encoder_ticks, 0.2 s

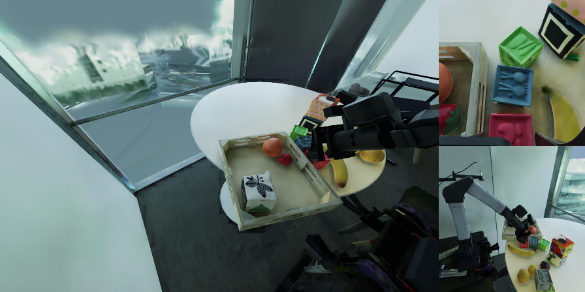R joints -1 93 51 -10 15 18, 369 -35 51, 59 -26 -77, -41 -91 0, 66. Camera 307 422 423, 58 -39 -72, -56 -83 0
2039,3105,2624,1933,2216,2254,66

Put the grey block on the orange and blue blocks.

2039,3096,2637,1909,2219,2255,66
